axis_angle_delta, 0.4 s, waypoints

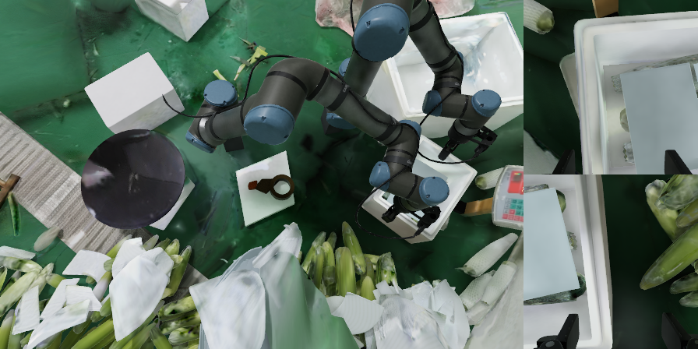R 501 285 326, 0 1 -100, 59 -81 -1, 71. L 328 556 325, 18 12 -98, 58 -81 1, 75. Camera 620 -190 1453, -28 3 -96, 18 98 -2

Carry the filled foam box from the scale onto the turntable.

right position: 2.4 6.1 -1.8; rotation: 0.04 -0.20 0.98 4.8; gripper: 7.5
left position: -0.1 4.6 -1.5; rotation: -0.03 -0.01 1.00 4.6; gripper: 7.5
